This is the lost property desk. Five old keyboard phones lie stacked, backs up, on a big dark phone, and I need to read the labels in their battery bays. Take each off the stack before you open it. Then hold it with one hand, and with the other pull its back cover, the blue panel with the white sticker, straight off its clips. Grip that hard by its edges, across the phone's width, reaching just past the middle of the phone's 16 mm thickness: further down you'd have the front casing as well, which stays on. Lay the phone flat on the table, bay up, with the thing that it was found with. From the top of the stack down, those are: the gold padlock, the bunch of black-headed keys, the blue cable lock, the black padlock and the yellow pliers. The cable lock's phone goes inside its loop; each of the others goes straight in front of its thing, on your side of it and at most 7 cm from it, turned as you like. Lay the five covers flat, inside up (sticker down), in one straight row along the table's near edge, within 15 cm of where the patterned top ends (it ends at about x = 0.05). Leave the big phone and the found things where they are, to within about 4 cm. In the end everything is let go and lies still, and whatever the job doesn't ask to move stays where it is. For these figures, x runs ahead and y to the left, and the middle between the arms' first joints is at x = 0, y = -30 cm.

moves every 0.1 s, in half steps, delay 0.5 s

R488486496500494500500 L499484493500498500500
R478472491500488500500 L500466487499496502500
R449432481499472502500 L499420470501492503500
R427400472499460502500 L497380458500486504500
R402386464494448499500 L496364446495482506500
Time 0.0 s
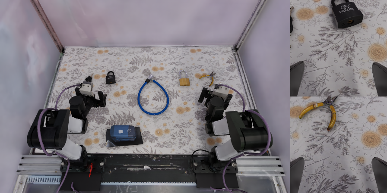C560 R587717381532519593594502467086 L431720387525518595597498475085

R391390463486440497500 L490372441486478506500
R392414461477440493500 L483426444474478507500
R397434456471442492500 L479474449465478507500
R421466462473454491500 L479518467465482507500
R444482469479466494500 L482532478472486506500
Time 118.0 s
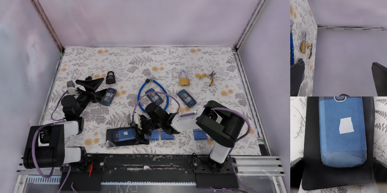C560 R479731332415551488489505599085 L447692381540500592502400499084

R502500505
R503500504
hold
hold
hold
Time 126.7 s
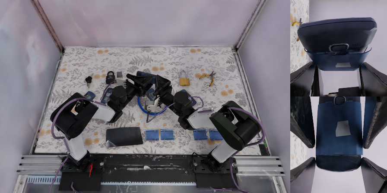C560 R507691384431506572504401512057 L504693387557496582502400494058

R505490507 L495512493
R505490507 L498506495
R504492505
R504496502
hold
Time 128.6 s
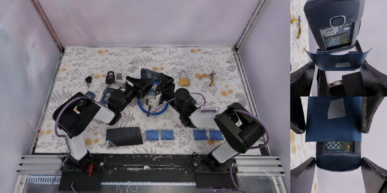C560 R512692387436510576507402519057 L503695384560493580503401489058

R615616433410498553490 L501498445580552559490
R612620429407498556490 L502504447582554555490
R607620426408500558490 L501498449588554547490
R604610427408502561490 L502490452594556541490
R601596434414506564490 L501482453598556532490
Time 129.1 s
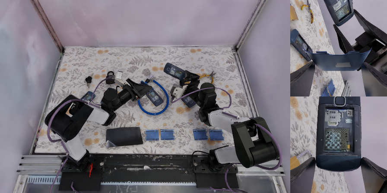C560 R543693391444515581533414538057 L501695376577492564523411461058

R599598434416510565490 L498480454600558524490
R580612431424514562490 L496480460592552518490
R560620430433518560490 L496482464584548511490
R513612439452508550490 L497482476562534507490
R482596455469500538490 L495478488541522503490
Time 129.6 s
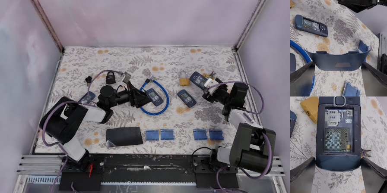C560 R577706385450534580563451560057 L501698366595496532525448419058

R463568475486492529490 L496480500524510501490
R459554484494490521490 L495478504513504500490
R461542485497490519490 L495478509507500499490
R459536484498490517490 L495476511
R456530480497490519490 L495480509
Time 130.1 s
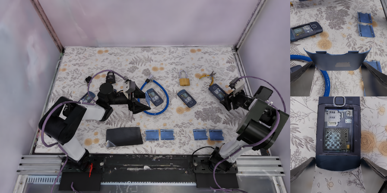C560 R601724379455551574583493555057 L502698359600497500500493400058

R453528478496488521490 L496488507
R454528476494490521490
R453528474494488521490 L500504500
R452528476494488521490
R456524476495490520490
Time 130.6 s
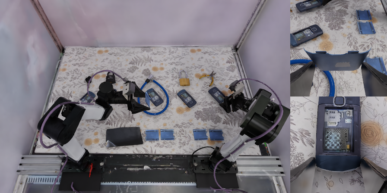C560 R602729379455551573584496555057 L502696359600497497497502400058

R464514482496492516490
R477506488497496510490
R488504494497498505490
R491504495
R495504497
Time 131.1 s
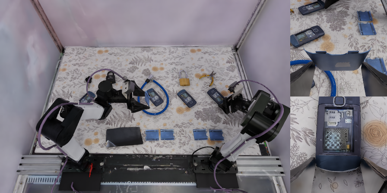C560 R600732378452550572583499556057 L501695359600498497497501400058

R496504495
R497504496
R499504497
R499504497
R499504497
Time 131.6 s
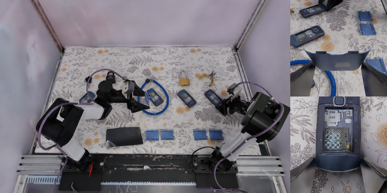C560 R597733377447547570581503559057 L501695359600498497497501400058

R501504498
R501504498
R501504498
R501504498
R501502498
hold
R501494498499500497529
R501486498502500496529
R503464499509500491528
R510442503518502482500
R496420503526500480500
R487406507531496478500
R445404503530488489500
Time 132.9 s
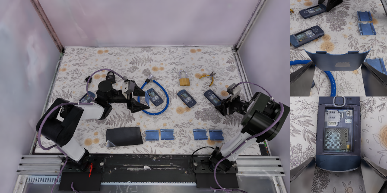C560 R596733376446547570581504559070 L501695359600497497497501400058

R410406497530482498500
R378408488529474510500
R365400488530470515500
R363394491532466521500
R360392489530464524500
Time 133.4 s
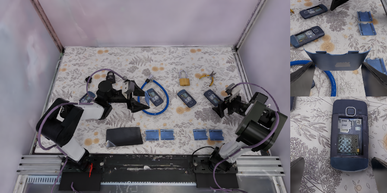C560 R592725374447545572580497560085 L501695359600497497497501400058

R360392489528462528500
R361390487525462531500
R358388488524460532500
R359384487523460534500
R358380488523458534500
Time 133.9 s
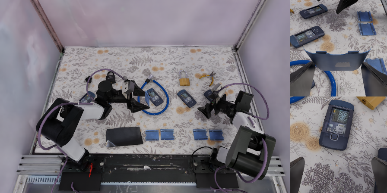C560 R566712368431534564567495574085 L501695359600497497497501400058

R360380489520456535500
R366388495517458533500
R373384503519460532500
R392390515525468526500
R410406519525476522500
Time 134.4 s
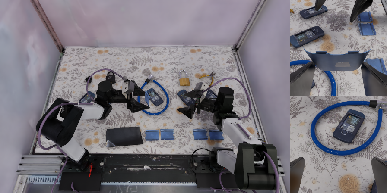C560 R535699362410516541542503591085 L501695359600497497497501400058

R427424519523482516500
R438438520520486513500
R451444522521490511500
R460446522521492511500
R476448521521496511500
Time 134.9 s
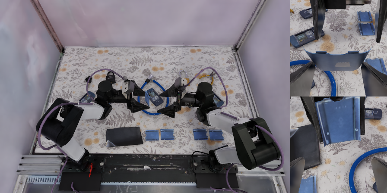C560 R509691357401503512512513598085 L501695359600497497497501400058

R481452515520498510500
R487458512518500509500
R489460512516500508500
R491460513516500508500
R491462513516500508500
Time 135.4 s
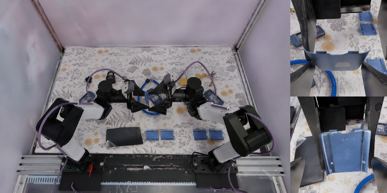C560 R499688358400501502502512599085 L501695360600498498498501400058

R494464512516502508500
R496472512512502506500
R501480512509504505500
R501486507505502503500
R502494505
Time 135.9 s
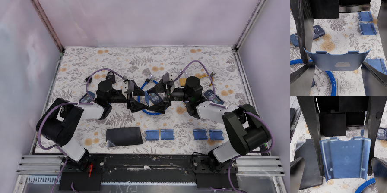C560 R498687358400499500500511599085 L501695360600497498498501400058

R503498504
R503500504
hold
hold
hold
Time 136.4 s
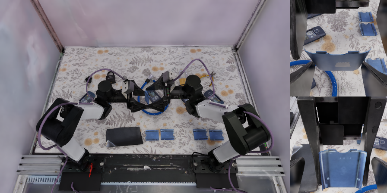C560 R497683359400496499499505600085 L501695360600497498498502400058

R500498504
R498498508496502498500
R498498508
R499504506495502497500
R500510504493502496500
R501512503493502496500
R501510503493502496500
R501510503
R501506503
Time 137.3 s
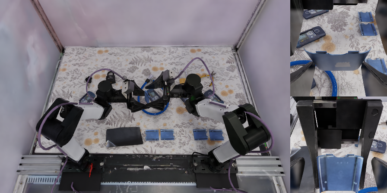C560 R496681359400496499499503600085 L501695360600497498498502400058

R501502503
hold
hold
hold
hold
